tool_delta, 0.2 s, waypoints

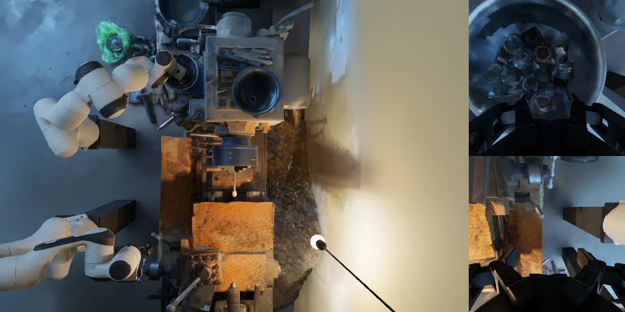R -370 1672 -392, -5 100 1, -100 -5 2, 85. L -270 2054 432, -2 100 1, -50 0 -86, 42. Camera 1981, 3 100 0, 100 -3 0

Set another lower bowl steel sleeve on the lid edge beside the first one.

L506494509500502498500
